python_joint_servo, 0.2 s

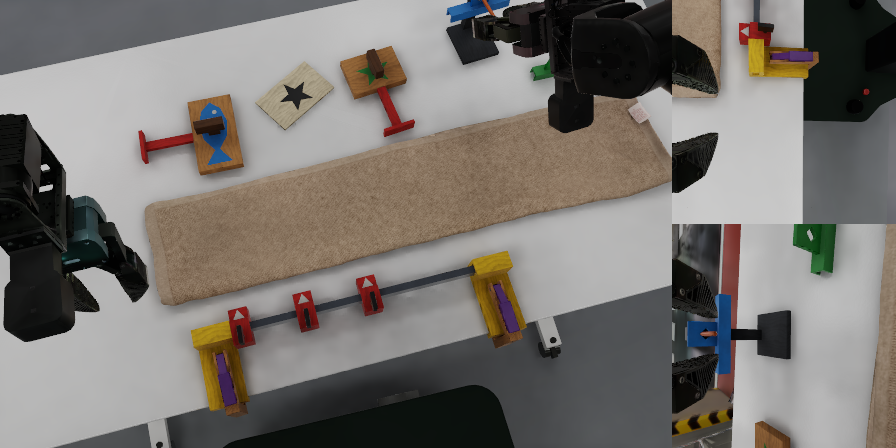R joints -70 -43 79 -62 93 -28 13, 702 -316 105, 70 8 -71, -11 99 0, 37. L joints -84 51 -96 -78 -5 -62 -82, 388 271 142, -24 0 -97, -3 100 0, 41. Camera 170 50 856, 33 -8 -94, -23 -97 0
right.servo_j([-1.220, -0.754, 1.386, -1.073, 1.626, -0.494, 0.225])
right.gripper.move(0.037)
left.servo_j([-1.470, 0.892, -1.674, -1.356, -0.079, -1.084, -1.429])
left.gripper.move(0.041)

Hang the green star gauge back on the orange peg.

right.servo_j([-1.220, -0.747, 1.389, -1.062, 1.633, -0.491, 0.225])
right.gripper.move(0.000)
left.gripper.move(0.042)
